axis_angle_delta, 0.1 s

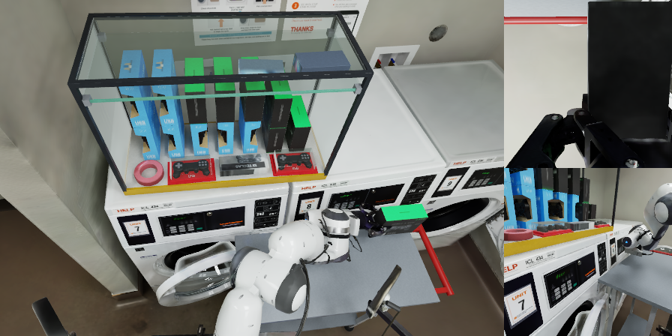R 538 -654 -86, 6 -99 -15, 100 6 1, 60. Camera 4 -12 1028, 58 -8 -81, -5 -100 7

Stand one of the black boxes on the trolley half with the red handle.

position: -0.5 -0.1 0.0; rotation: -0.56 0.64 -0.52 0.8; gripper: 2.0
